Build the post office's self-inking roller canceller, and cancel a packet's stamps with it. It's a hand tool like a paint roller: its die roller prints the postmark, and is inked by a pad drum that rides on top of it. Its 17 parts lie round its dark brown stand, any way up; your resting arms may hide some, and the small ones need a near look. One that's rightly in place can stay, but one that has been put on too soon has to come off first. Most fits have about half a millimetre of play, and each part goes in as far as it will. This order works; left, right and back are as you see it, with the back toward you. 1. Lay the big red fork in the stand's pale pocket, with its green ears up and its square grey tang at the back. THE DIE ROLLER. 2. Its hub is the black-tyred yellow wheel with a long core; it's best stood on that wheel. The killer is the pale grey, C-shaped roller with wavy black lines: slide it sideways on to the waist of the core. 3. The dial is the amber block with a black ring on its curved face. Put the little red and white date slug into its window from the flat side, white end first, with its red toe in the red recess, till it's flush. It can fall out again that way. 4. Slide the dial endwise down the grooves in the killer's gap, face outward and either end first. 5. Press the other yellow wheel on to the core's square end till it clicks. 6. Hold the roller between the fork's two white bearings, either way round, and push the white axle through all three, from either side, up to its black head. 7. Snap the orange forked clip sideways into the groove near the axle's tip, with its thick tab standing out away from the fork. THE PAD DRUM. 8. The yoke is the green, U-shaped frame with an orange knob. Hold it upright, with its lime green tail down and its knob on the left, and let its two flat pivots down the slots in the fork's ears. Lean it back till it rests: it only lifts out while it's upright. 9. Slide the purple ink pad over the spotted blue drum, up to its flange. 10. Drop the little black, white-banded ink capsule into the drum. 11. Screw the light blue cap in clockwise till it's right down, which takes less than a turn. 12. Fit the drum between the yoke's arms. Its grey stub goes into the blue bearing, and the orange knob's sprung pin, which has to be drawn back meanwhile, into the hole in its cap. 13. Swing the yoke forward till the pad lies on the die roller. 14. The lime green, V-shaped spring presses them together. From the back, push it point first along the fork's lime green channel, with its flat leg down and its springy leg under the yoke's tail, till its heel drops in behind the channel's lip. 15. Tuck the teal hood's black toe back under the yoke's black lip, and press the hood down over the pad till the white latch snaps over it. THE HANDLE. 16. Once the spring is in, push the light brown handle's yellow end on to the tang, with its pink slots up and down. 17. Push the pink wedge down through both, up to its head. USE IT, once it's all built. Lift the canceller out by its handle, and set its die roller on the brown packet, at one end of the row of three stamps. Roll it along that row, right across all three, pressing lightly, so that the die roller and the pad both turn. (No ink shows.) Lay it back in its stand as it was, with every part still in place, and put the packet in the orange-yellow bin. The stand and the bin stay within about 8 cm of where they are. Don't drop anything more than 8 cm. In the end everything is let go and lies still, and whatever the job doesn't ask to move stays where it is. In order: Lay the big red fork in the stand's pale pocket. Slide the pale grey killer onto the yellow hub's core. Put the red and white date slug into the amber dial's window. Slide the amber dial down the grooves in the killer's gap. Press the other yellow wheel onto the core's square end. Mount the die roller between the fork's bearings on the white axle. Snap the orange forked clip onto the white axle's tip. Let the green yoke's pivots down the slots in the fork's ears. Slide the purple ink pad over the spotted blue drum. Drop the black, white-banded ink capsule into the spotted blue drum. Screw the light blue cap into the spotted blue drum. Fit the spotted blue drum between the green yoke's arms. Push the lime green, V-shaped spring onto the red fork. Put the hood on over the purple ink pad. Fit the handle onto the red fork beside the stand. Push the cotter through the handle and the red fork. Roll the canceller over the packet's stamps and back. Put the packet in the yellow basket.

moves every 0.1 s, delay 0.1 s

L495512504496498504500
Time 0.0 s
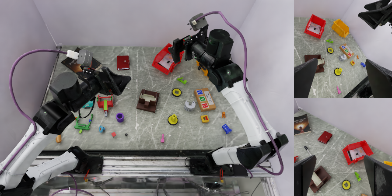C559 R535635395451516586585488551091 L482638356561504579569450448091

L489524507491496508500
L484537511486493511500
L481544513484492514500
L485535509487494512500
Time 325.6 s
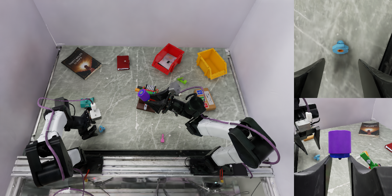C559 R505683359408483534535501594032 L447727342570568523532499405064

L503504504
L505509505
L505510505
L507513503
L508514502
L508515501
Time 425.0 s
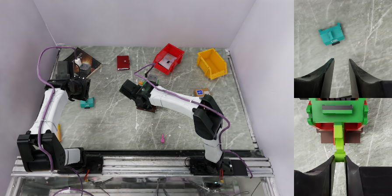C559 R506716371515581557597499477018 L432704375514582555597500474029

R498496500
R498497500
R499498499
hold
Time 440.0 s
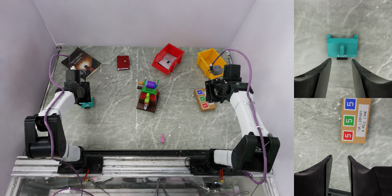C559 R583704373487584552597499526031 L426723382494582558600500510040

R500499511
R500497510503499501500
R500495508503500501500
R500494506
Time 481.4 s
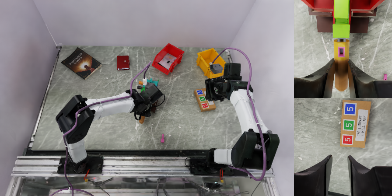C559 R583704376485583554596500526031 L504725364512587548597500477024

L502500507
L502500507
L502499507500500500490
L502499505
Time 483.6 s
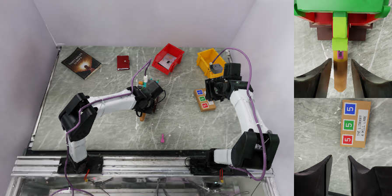C559 R583704376485583554596500526031 L505724367512586549597500477037

L498502498
L499501498
L499501498
L499501498
L498501498
L498501499
L499501498
L499501498
L499501498
R494502495500492497518 L498492496
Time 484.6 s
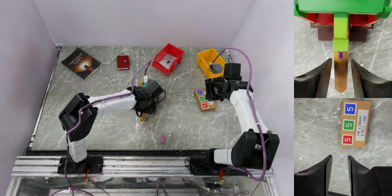C559 R583704376485583554596500526031 L505724367512586549597500477037

R489503489501485494518 L497482493
R484504483501478492513 L497473490
R479505478501473490500 L498465489
R478506476500472490500 L494459487
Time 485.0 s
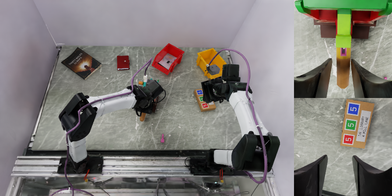C559 R580703373483583554592494539049 L504722366509588548597503477037

R478508476499471489500 L490453486502500497500
R481510477498473490500 L477455490502500496500
R483510478498476491500 L466460494503500497500
R486509480498479492500 L459468497502500497500
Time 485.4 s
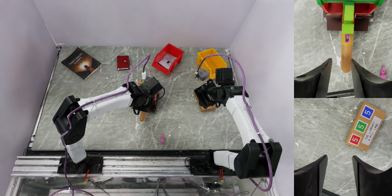C559 R575704368478584550578485560049 L500711364511586549597501476037

R486509480498480493500 L451480498
R487508481498481493500 L448492497499501500500
R488509481498481492500 L449498495498503501500
R491508484497485494500 L463499494498504500500
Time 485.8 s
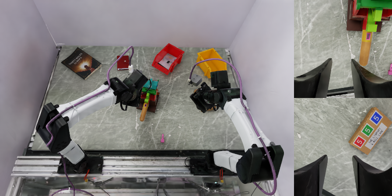C559 R570705365474585546566480573049 L485705367509585552598502480037

R491508484497485493500 L466498495499505499500
R492509484497485493500 L465498497499505498500
R490509482498483492500 L458500498499505498500
R493508483498486493500 L467499499500504497500
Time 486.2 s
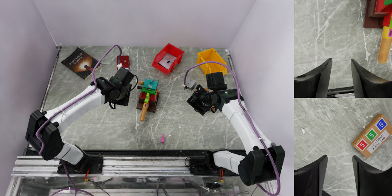C559 R567706362472586542554478581049 L472704368508585552598503480037

R494508483498486493500 L469499499501505497500
R494508484498486493500 L470500500501507497500
R492510482498484492500 L464502501501506496500
R494510484497486493500 L471501502502505496500
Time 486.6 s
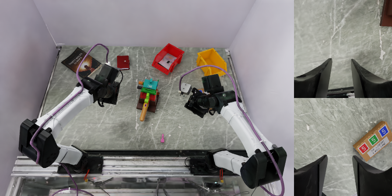C559 R564706359471587539542475587049 L459703370507585552598504481037

R494509483498486492500 L473500503503506496500
R494509484498486492500 L474500504503508495500
R492509482498484491500 L468501506503508495500
R495509484498487492500 L475501505503506496500
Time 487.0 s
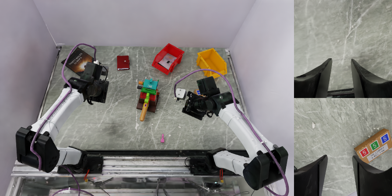C559 R560707356470588536528472592049 L447703371507585552598504481037

R495509483498485491500 L478500505504508496500
R493510480498482490500 L478501505505509495500
R494510482498483491500 L482501504504508495500
R492511480498481490500 L480501505505506495500
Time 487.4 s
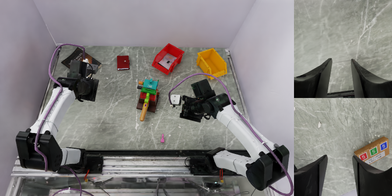C559 R557708353470590532512470595049 L435704373507585552598503481037

R492511479498479489500 L487500505505508496500
R489512476499476488500 L495500505504508495500
R488512475499474487500 L500501504504506496500
R490513475499474486500 L508501503503506495500
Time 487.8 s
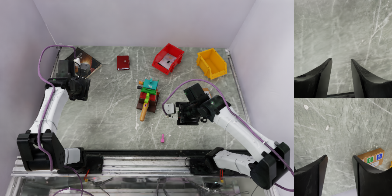C559 R551709348470592526489469595049 L430703374508584553598504479037

R491513476499474486500 L510501503503505495500
R491514477499474485500 L510501503503504495500
R492515478499474484500 L510501503503504495500
R492516478499474484500 L508502502502503496500
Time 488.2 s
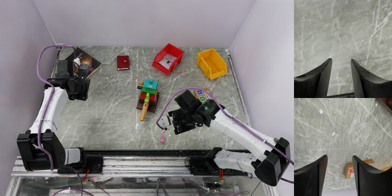C559 R545710342472594521462470587049 L431703375511583554597502477037

R492516478499474484500 L506502500501502497500
R492515479499474485500 L503500500
R492515479500474484500
R492514480500474484500
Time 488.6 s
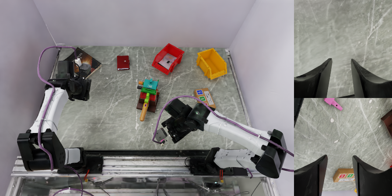C559 R540714336477596514438475575049 L432704375515583554597500475037

R492513481501474485500
R492512482501474485500
R491511483502474486500
R490511483502473486500
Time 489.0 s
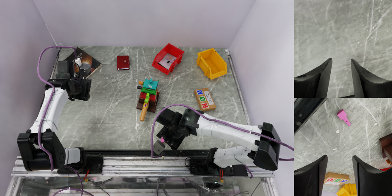C559 R535717331485598510419482556049 L433704375515583554597499474037

R488511484502473486500
R487511486502473487500
R486511487502473487500
R492507491502480490500
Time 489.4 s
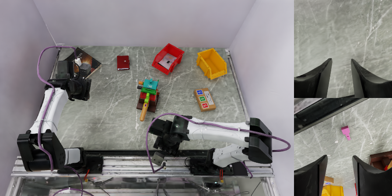C559 R531722326493599508406491534049 L433704375515582555597500474037

R493509494502483492500
R494509497502485493500
R494511497502486493500
R496511497501487493500
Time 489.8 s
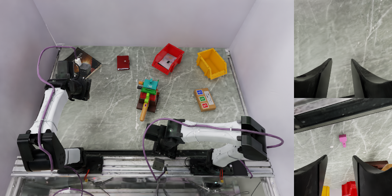C559 R528725324497600508402495520049 L433704375515582555597500474037

R498510498501491494500
R501510500501493495500
R503511501501495495500
R505513501501496495500
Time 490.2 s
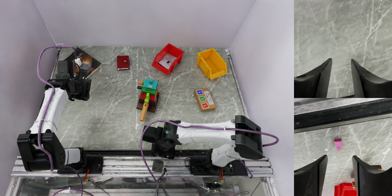C559 R525726324496600509401495514049 L433704375515582555597500474037

R507515501501496494500
R509514500500497494500
R510511500500497494500
R510508500500498494500
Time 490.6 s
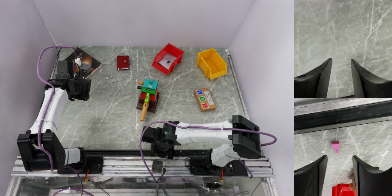C559 R524728325496599509401495512049 L432704375515582555597500475037

R511507499500498494500
R511507499500498494500
R511507499500499493500
R511506499500499494500
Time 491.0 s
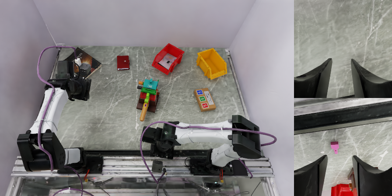C559 R525729325496599509401495512049 L432704375514582555597500475037

R509504499500499495500
R507502499500499496500
R505500499
R503500499
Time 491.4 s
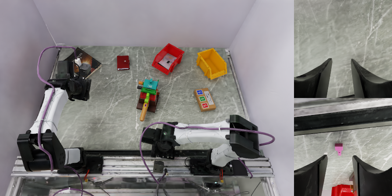C559 R527730325500600509401499511049 L432704375514583555597500475037

R501500499
hold
hold
hold
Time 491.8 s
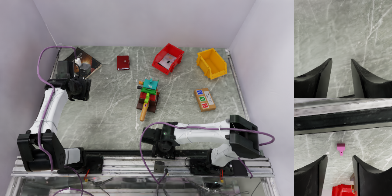C559 R527730325502600509401501511049 L432704375514583555597500475037

hold
R499506502
R499511504
R499512504
R498513505
R495511506501500503500
R495511507501500503500
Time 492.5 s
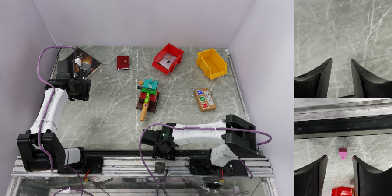C559 R528734324503600509400503509049 L432704375514583555597500475037

R495508507501501503500
R495507507501501503500
R495507507501501503500
R497509507501501503500
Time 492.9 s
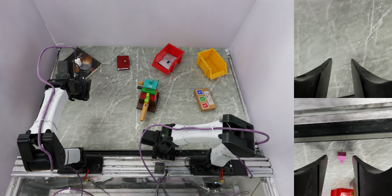C559 R528736325503600509400502509049 L432704375514583555597500475037

R498508507
R497505506
R495502506501501503500
R496501505
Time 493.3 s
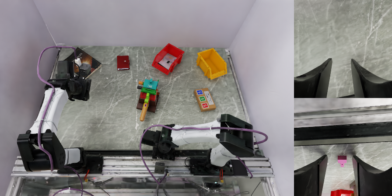C559 R528738326503600509400502509049 L432704375514583555597500475037

R497501505
R497501505
R498501504
R499500502
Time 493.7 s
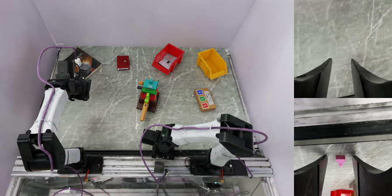C559 R527738327501600510400500510049 L432704375514583555597500475037

R500500501
hold
hold
R500500500500500500460
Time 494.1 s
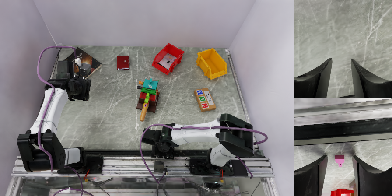C559 R527738327501599510400500510049 L432704375514583555597500475037

R500500500500500500460
R500500500500500500462
R500500500500500500485
R500500499499500500485
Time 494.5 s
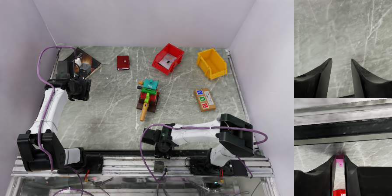C559 R527738327501599510400500510016 L432704375514583555597500475037

R500500500500500500485
R500494500
R500488499
R500482500
R499476500
R495468502498502504490
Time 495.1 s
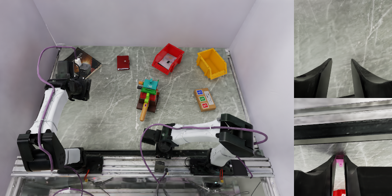C559 R529737327503600509400502510016 L432704375514583555597500475037

R493463504497504506490
R492459508494508510490
R491457509491510513490
R489459510487513516490
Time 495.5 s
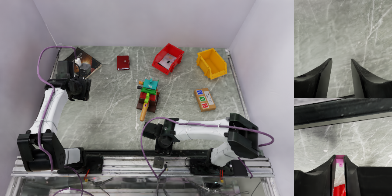C559 R527728331497600508402495517016 L432704375514583555597500475037

R487460510486514518490
R486464509484514519490
R484466507484513520490
R483467506484514522490
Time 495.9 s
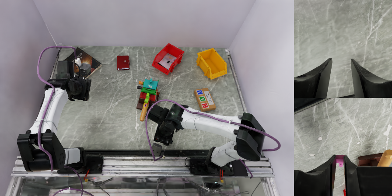C559 R525720337482598499408484535016 L432704375514583555597500475037

R481466507484514523490
R480466507484515524490
R478465508484516524490
R477465508484516525490
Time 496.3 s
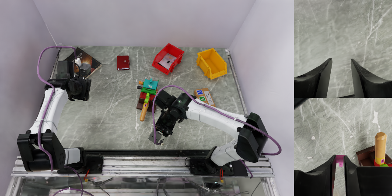C559 R524714342466594491418475551016 L432704375514583555597500475037

R476465509484516525490
R475465511485516526490
R473464513485517527490
R473464514485517527490
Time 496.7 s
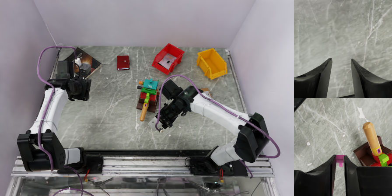C559 R522710346449585487433470568016 L432704375514583555597500475037

R472463515486516528490
R472463515486516528490
R472464516486516528490
R474466515486516527490
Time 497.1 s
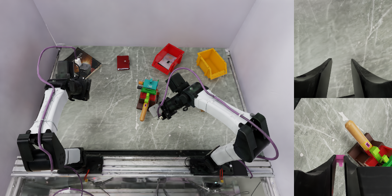C559 R518705352431572490453467582016 L432704375514583555597500475037

R476468514485516527490
R477470513485515527490
R477467514486515527490
R477466516487515528490
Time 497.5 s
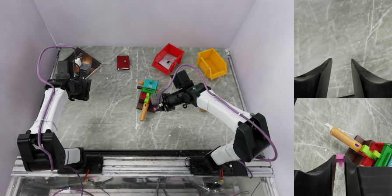C559 R514703357418557496476472593016 L432704375514583555597500475037

R478464517488515528490
R479465518488515528490
R479464519489515528490
R479465519490515528490
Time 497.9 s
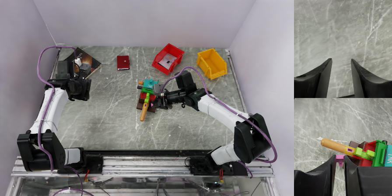C559 R511701362409542506499483599016 L432704375514583555597500475037

R480467520490515528490
R482473520491514527490
R484479522492514525490
R487487519495511520490
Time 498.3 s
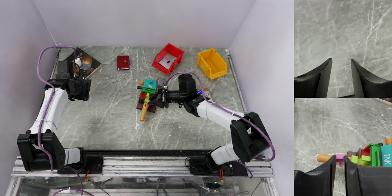C559 R507700366404524516516496599016 L432704375514583555597500475037

R490488516498509516490
R492488511501505513490
R493489508503503510490
R494493505504501508490
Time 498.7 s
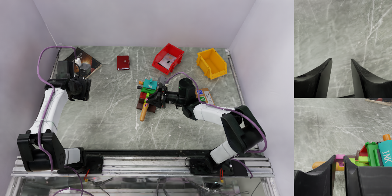C559 R505703369404517522523503597016 L432704375514583555597500475037

R495497504504501506490
R496494503504500505490
R496495502503500505490
R496494502503500505490
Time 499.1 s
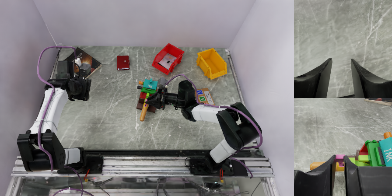C559 R505705370404516523524503597016 L432704375514583555597500475037

R496496502503500505490
R496498502503500504490
R496497502503500504490
R496496502503500504490
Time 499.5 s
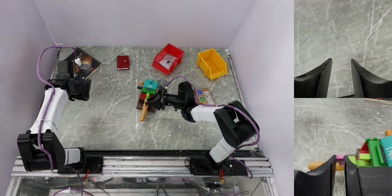C559 R505708370404516523524503597016 L432704375514583555597500475037

R496494501503500505490
R496493501503500504490
R496493501502500504490
R497493501502500503490
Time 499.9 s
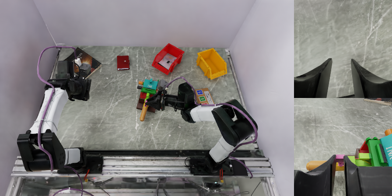C559 R505708370404514523524502597016 L432704375514583555597500475037

R497493501502500503490
R497493501501500503490
R497493501501500503490
R498493501
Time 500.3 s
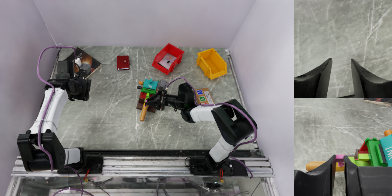C559 R505708370404513524524502597016 L432704375514583555597500475037

R499495501
R499496500
hold
hold
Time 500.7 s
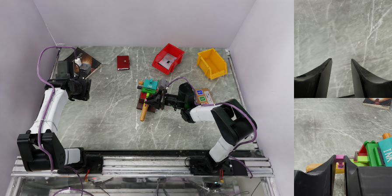C559 R505707371404511524524501597016 L432704375514583555597500475037

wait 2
R500504500
R500507499
R500510499
R500512499
R500511499
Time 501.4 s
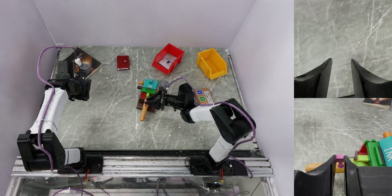C559 R505709371404511524524502597016 L432704375514583555597500475037

R500510500
R500509499
R500506499
R500503499
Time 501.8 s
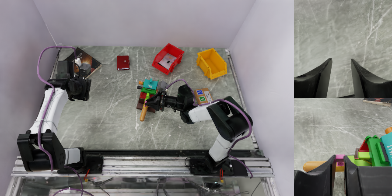C559 R505711371404511524524502597016 L432704375514583555597500475037

hold
R500502499
R500503499
R500503499
